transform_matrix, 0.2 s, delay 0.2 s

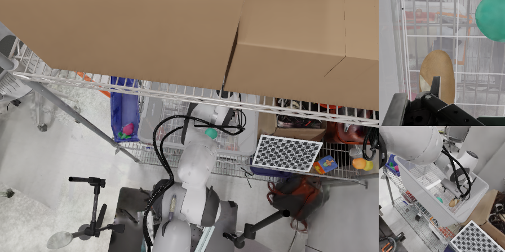R 745 -122 94, -2 -4 -100, -5 100 -4, 87. Camera 324 -40 1328, 28 5 -96, 17 -99 0
matrix: -0.998 -0.052 -0.022 0.745 -0.051 0.998 -0.044 -0.122 0.024 -0.043 -0.999 0.094; gripper: 0.087

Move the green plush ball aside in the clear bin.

matrix: -0.983 -0.088 -0.161 0.705 -0.082 0.996 -0.043 -0.104 0.164 -0.029 -0.986 0.102; gripper: 0.088
